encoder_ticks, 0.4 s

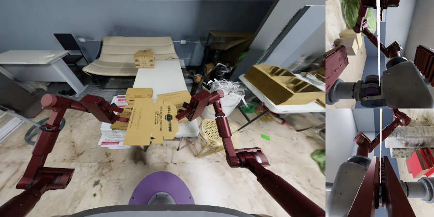R joints 154 -81 -101 -72 116 111 29, 424 -81 283, -53 85 -1, 0 -1 -100, 1. L joints 38 67 -74 -96 -120 85 -32, 432 182 283, -24 -97 -1, -1 0 100, 72. Camera 185 -2 637, 63 -1 -77, 0 -100 1
3795,1126,895,1228,3372,3313,2373,1,2484,2808,1206,957,685,3013,1686,72

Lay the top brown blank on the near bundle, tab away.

3795,1126,895,1228,3372,3313,2373,0,2505,2820,1217,931,700,2989,1685,37
